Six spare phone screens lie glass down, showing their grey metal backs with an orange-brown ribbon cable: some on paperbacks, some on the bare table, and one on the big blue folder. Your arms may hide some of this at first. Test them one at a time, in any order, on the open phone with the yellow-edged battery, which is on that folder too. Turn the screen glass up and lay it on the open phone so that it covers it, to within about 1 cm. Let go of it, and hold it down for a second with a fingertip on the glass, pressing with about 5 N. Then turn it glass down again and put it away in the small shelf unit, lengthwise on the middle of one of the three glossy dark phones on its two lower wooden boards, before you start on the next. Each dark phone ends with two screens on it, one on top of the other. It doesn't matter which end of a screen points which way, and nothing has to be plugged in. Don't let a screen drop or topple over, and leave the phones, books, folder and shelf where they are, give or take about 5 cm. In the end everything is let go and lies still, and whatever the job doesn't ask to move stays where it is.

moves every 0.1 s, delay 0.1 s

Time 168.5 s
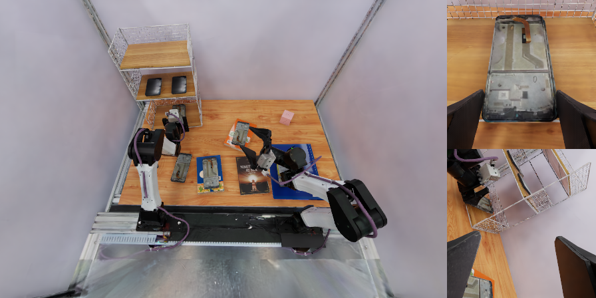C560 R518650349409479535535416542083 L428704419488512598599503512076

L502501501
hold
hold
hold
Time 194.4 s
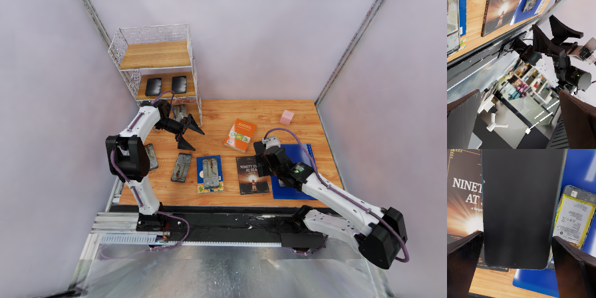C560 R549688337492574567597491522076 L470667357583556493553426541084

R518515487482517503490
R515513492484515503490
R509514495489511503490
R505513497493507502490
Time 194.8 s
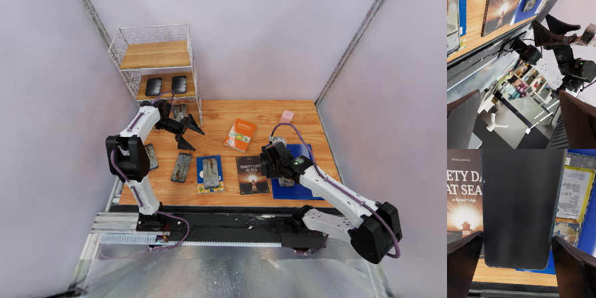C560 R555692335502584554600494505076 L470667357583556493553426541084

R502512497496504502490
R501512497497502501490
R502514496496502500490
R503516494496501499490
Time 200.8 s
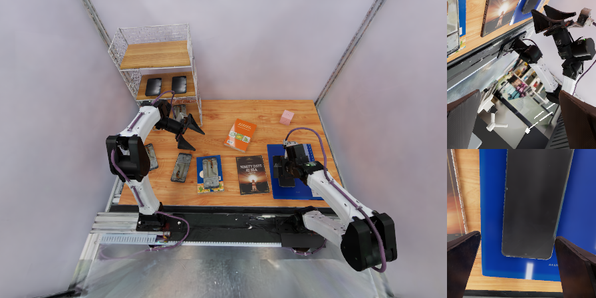C560 R570702334503587548600496502083 L470667357583555493553426541084

R484503521505505501500
R487502521507504501500
R491500519507504501500
R494502515506503500500
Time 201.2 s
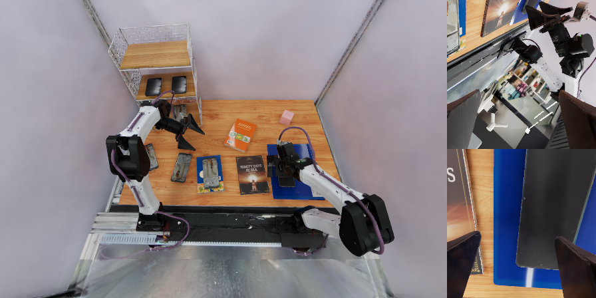C560 R565706336503589546600496502083 L470667357583555493553426541084

R498503511505503500500
R501505508504503500500
R502507505503503499500
R503509501502503499500
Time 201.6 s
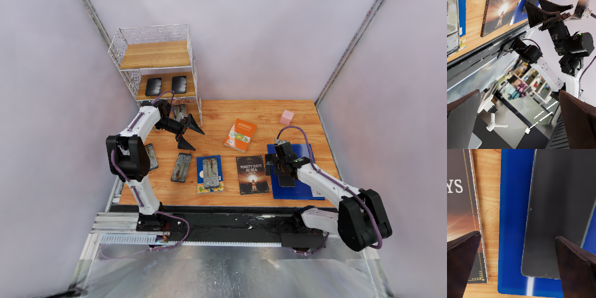C560 R563707339502587549600497502083 L470667357583555493553426541084

R504511497500503498500
R505511496499503498500
R504509497500503498500
R504506498500503499500
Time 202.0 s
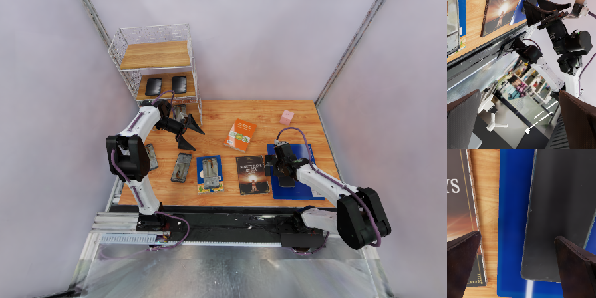C560 R563709338502588548600497502083 L470667357583555493553426541084

R504505498501503499500
R503504498501503499500
R503504498501503499500
R503504499501503499500
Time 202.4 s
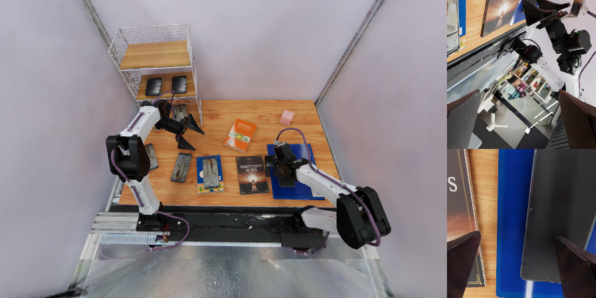C560 R564710338502588547600496502083 L470667357583555493553426541084

R503503499501503499500
R503503499501503499500
R503502499501503499500
R503502499
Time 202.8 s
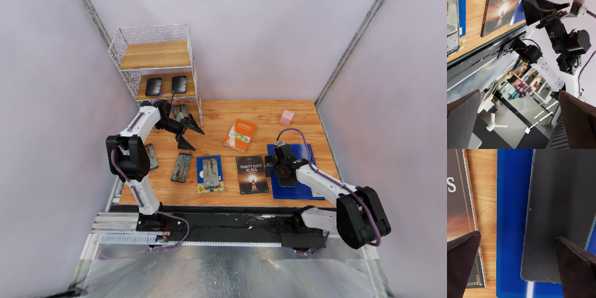C560 R564710338503588548600496500083 L470667357583555493553426541084

R502502498
R502502498
R501502497
R501502497
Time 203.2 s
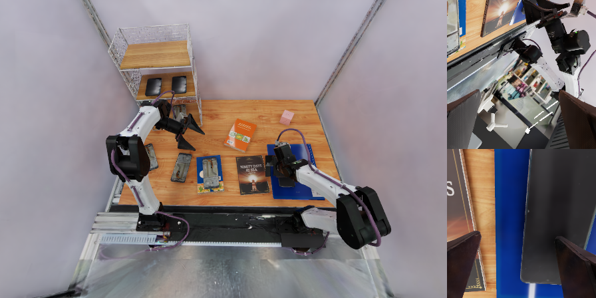C560 R564710338504587549600496499083 L470667357583555493553426541084

R501502497
R501502497
R501502497
R501502497
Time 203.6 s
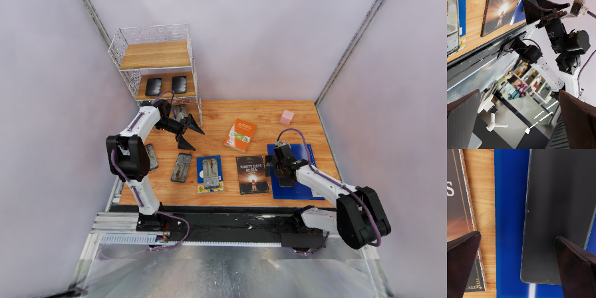C560 R564710338504587549600496499083 L470667357583555493553426541084

R501502497
R501502497
R501502497
R501502497
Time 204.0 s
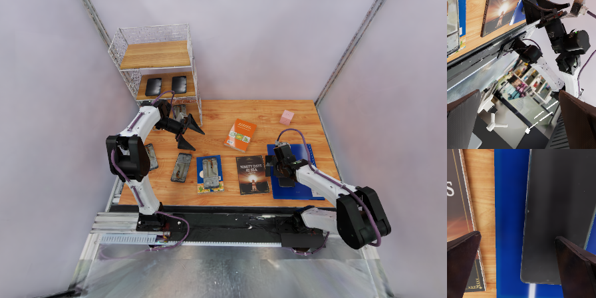C560 R564710338504587549600496499083 L470667357583555493553426541084

R501502497
R501502497
R501502497
R501502497
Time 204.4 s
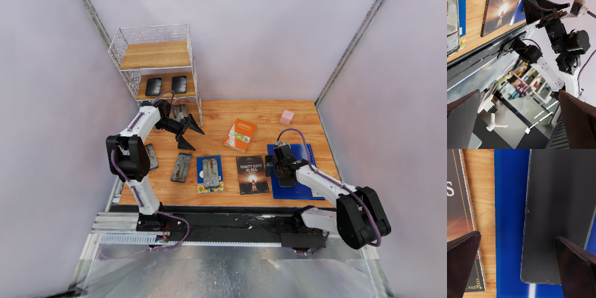C560 R564710338504587549600496499083 L470667357583555493553426541084

R500495504502500500500
R499487511505499500500
R498480515507499500500
R497473519509499500500
R498465516508498499500
R499459512505498498500
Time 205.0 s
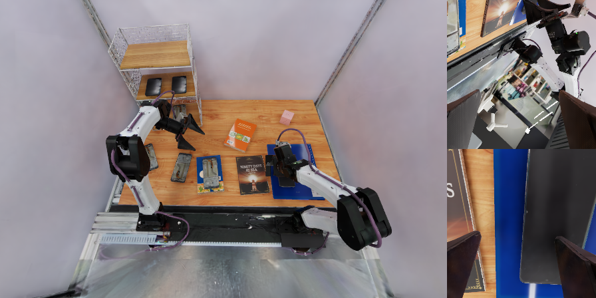C560 R564709339505586551600496498083 L470667357583555493553426541084

R503457505503495495500
R506460497501492491500
R510475486498489488500
R510486481496487487500
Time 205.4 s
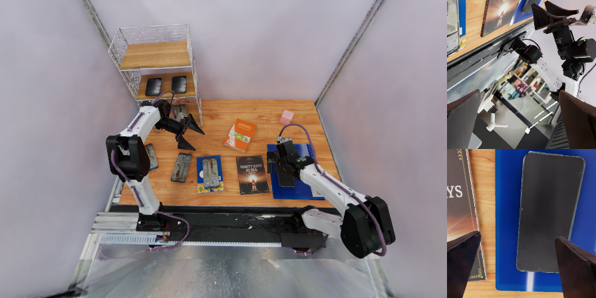C560 R565701339507585552600492500083 L470667357583555493553426541084

R510492482496488488500
R508494487497490490500
R509499492498493493500
R510502496499495495500
